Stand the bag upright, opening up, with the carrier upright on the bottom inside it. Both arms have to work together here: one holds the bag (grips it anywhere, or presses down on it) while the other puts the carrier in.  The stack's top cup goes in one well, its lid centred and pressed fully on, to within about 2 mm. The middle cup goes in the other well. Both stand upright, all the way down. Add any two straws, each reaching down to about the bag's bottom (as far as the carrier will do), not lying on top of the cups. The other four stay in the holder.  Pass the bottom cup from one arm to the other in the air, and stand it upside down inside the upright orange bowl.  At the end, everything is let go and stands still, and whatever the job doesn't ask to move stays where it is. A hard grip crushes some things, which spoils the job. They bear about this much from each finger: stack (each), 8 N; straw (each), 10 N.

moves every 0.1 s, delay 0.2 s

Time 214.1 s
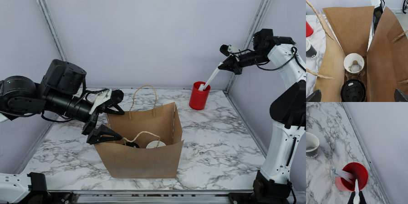C540 R585580414435554554542467584005 L479587323581559508507503400094

R480454457500501517500 L496507500496498503500
R478462459500500514500 L496507500496498503500
R481474470501498510500 L496507500496498503500
R479477470501498510500 L496506500496498503500
R478476468501497510500 L496507500496498503500
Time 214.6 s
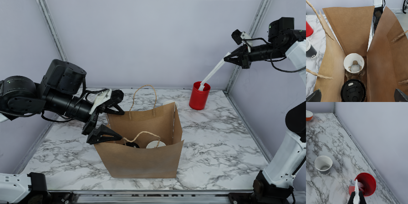C540 R579566400430544556552477582005 L479587323581559508507503400094

R477475462500498510500 L496507500496498503500
R481473468502497508500 L496507500496498503500
R480472466502498509500 L496506500496498503500
R480475466501498509500 L497507500496498503500
R477478463500498510500 L496507500496498503500
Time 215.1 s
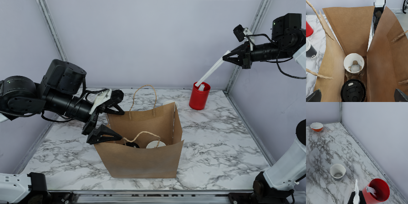C540 R572559389426539555553483583005 L479587323581559508507503400094

R482479470501498508500 L496507500496498503500
R483477469502499508500 L496507500496498503500
R482477469501499509500 L496507500496497503500
R479479465499499509500 L497507500496498503500
R484482473500500507500 L496507500496498503500
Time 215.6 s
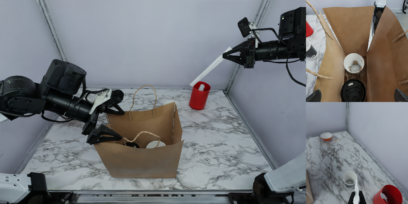C540 R565553377422534552553491585005 L479587323581559508507503400094

R486480473501500507500 L496507500496498503500
R486483473500501507500 L496507500496497503500
R483484469499500508500 L497507500496498503500
R488486477500501506500 L496507500496498503500
R490484475502500506500 L496507500496497503500
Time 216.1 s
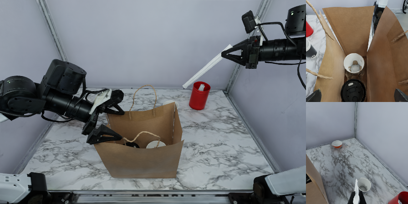C540 R556547364417529548550498587005 L479587323581559508507503400094

R489485474502498506500 L496507500496498503500
R485486468501496506500 L496507500496498503500
R484486462502493506500 L496507500496498503500
R486486459503492506500 L496507500496498503500
R487489459503490506500 L496506500496497503500
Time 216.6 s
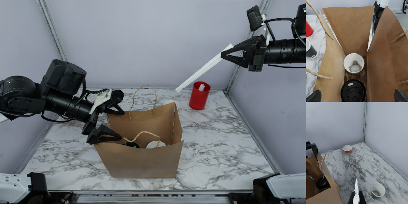C540 R550542350412523542544502590005 L479587323581559508507503400094

R491492474502493505500 L496507500496498503500
R490494474502491504500 L496507500496498503500
R488495472503488504500 L496507500496498503500
R485496466503486503500 L496507500496498503500
R480499466503484499500 L496507500496498503500
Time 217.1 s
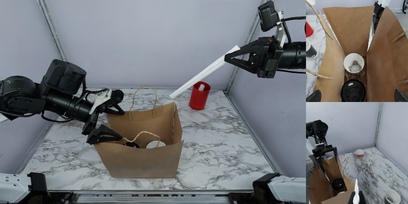C540 R546539337407519532533504594005 L479587323581559508507503400094

R476502471502483495500 L496507500496498503500
R471510482501484488500 L496507500496498503500
R468516493501486483500 L496506500496498503500
R464527500501490480500 L496507500496498503500
R463533501502492480500 L496506500496498503500
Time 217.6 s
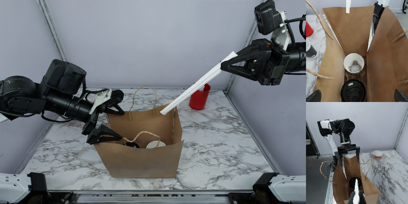C540 R536538324404525509510503599005 L479587323581559508507503400094

R473530500503495484500 L496507500496498503500
R478523498505497487500 L496507500496497503500
R478520499506498489500 L496507500496498503500
R476519499506497490500 L496507500496498503500
R473526501504498490500 L496507500496498503500
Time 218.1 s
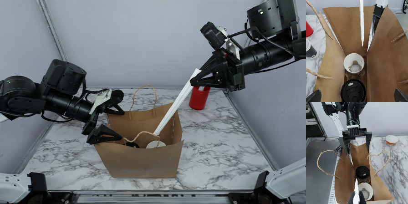C540 R523550323411546497500506600005 L479587323581559508507503400094

R474530503503499490500 L496506500496498503500
R479524503503500492500 L496507500496498503500
R478527503502500492500 L496506500496498503500
R475532504501501491500 L496507500496498503500
R478529503501501492500 L496506500496498503500
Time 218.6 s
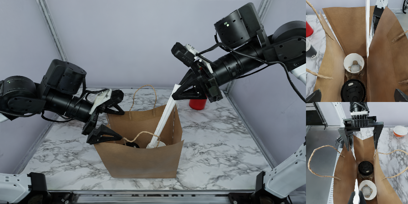C540 R513560321418557494497506600005 L479587323581559508507503400094

R475533503500501492500 L496506500496498503500
R474534505500502493500 L496506500496498503500
R478526506501502496500 L496506500496498503500
R475528506501501496500 L496507500496497503500
R473528507501501497500 L496507500496498503500
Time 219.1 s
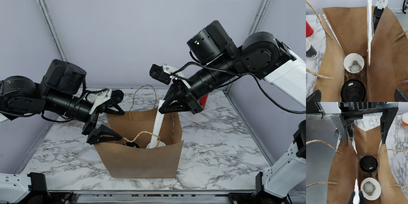C540 R505572320427567491496509599005 L479587323581559508507503400094

R477522506 L496507500496498503500
R477528506501501497500 L496506500496498503500
R479530507501501497500 L496507500496498503500
R479534507501501497500 L496507500496498503500
R480539507501501497500 L496507500496498503500
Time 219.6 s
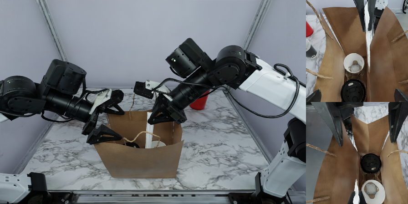C540 R499582320431572490497511599005 L479587323581559508507503400094

R482540508501500497500 L496507500496498503500
R484536508501500498500 L496507500496498503500
R486525508 L496507500496498503500
R488522507 L496507500496497503500
R490524506502500499500 L496507500496497503500
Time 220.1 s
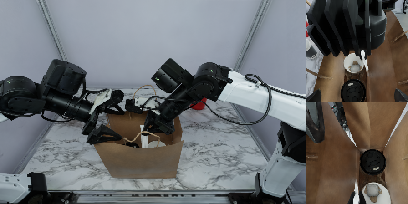C540 R494595321436576488497513599005 L479586323581558507507503400094

R493528505501500497500 L496507500496497503500
R497531503500500494500 L495507500497497503500
R498533504500500493500 L495507500497497503500
R499536504500500492500 L495507501497497503500
R500538504500500491500 L495507501496497504500
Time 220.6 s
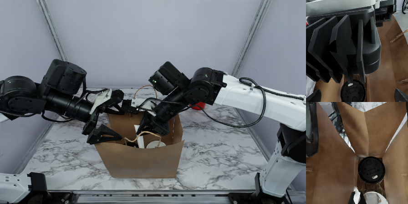C540 R490596322432573489496512599005 L479586323581558507506503400094

R502540503499500490500 L495507501496497504500
R501533502500500493500 L495507500497497504500
R500517502501499497500 L495507500497497504500
R500508501 L495507501497497504500
R499504502 L495507502497496504500
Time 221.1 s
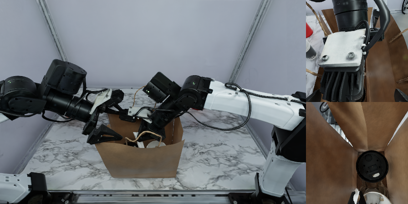C540 R490607322440579488499514599004 L479586323581558507506503400094

R499504502 L495507502497496504500
R499504502 L495507501497497504500
R499504502 L494507502497496504500
R499504502 L494507502496496504500
R499503502 L495507501497496504500
R498500502 L495507501497497504500
R498499502 L495507501496497504500
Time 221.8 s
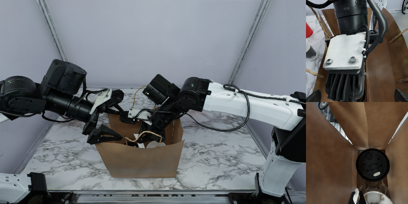C540 R490608322440579488498514599004 L479586323581558507506503400094

R499498501 L494507502497496504500
L495507501497497504500
L495507500497497504500
L495507501497497504500
R497500501500501502500 L495507501497497504500
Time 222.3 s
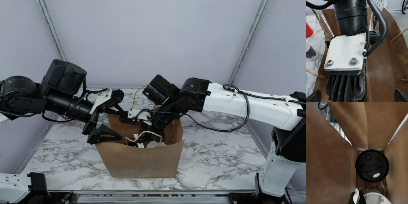C540 R490608323440579488497513599004 L479586323581558507506503400094

R494501500500500504500 L494507501496496504500
R494501500500500504500 L495507501496496504500
R493499499499500505500 L495507501496497504500
R492496499499500507500 L495507501497497504500
R493495498499500506500 L494507502497496504500
R496494497498500505500 L495507501497497504500
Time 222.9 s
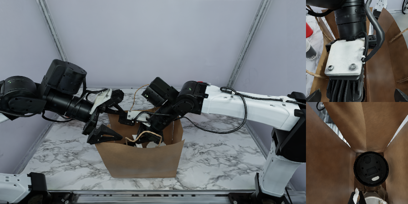C540 R488610324437577489497512599004 L479586323581558507507503400094

R499493496498500503500 L495507501497497504500
R500493495497500503500 L495507501497497504500
R501493495497500502500 L495507501497497504500
R501493495497500502500 L495507501496497504500
R502493495 L495507501497497504500
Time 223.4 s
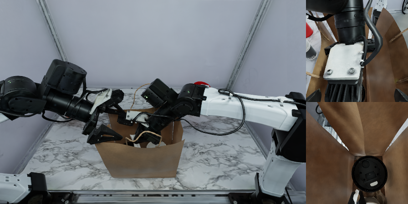C540 R487610324435575489496511599004 L479586323581558507507503400094

R502493496 L495507501497497504500
R501493497 L495507501496497504500
R501494498 L495507501497497504500
R501496500 L495507501497497504500
R500498500 L495507500497497504500
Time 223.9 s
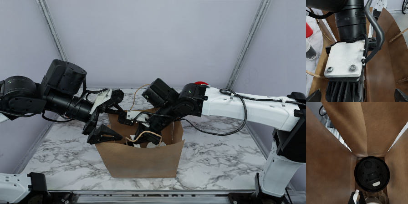C540 R487609323434574488496513599004 L479586323581558507507503400094

L495507501496497504500
L495507501497497504500
L495507501497497504500
R500500501501500500518 L495507501497497504500
R500500501501500500518 L495507501496497504500
R500500501501500500512 L494507501497497504500
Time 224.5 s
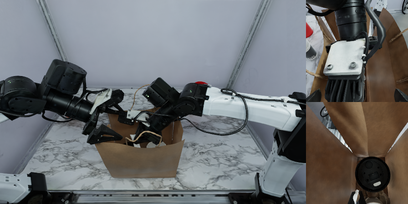C540 R487609323434574487496514599009 L479586323581558507507503400094

L495507501497497504500
L495507500497497504500
L495507501497497504500
L495507501497497504500
L494507502497497504500
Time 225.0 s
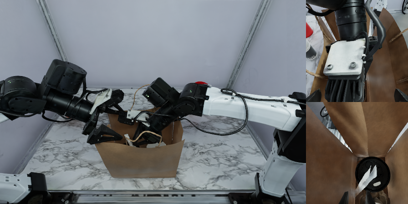C540 R487609323434574487496514599021 L479586323581558507507503400094

R507489502 L495507501497497504500
R514478503 L495507501497497504500
R522466504 L495507500497497504500
R527456504503500502500 L495507501496497504500
R526463505 L495507501497497504500
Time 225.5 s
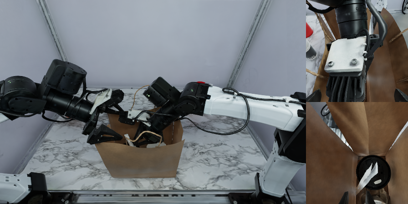C540 R489606322434574487496514599021 L479586323581558507507503400094

R529467503503500500500 L495507501497497504500
R529471501503499499500 L495507500497497504500
R531470501503499499500 L495507501497497504500
R525477502 L495507501497497504500
R527476503502501501500 L494507502497496504500
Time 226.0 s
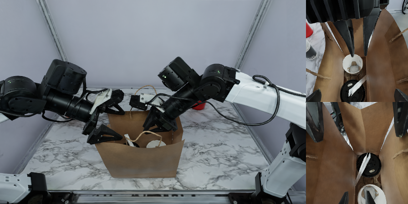C540 R498590323431572491497509600021 L479586323581558507507503400094

R529475503502501501500 L495507501497497504500
R534473504503502502500 L495507501497497504500
R526478503 L495507501497497504500
R528477503502501503500 L495507501497497504500
R529478503501502503500 L494507501497496504500
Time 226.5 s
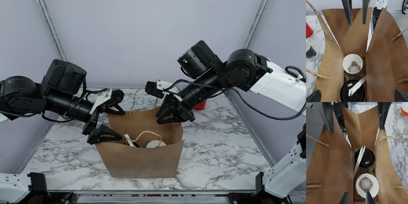C540 R509579324428570497500505600021 L479586323581558507507503400094

R533476506501503504500 L494507502497496504500
R526481504501502503500 L494507502497496504500
R527479504501502504500 L494507502497496504500
R528480506500503503500 L495507501497497504500
R527484509500504502500 L495507501497497504500
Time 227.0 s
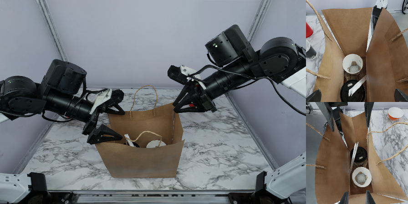C540 R519570326424565503505501600021 L479586323581558507507503400094

R526490517499509500513 L495507501497497504500
R524497522498512498513 L494507501497497504500
R521507533496517495522 L494507502497496504460
R518514542495521492514 L495507501497497504460
R516518547494525490522 L494508500496497504473
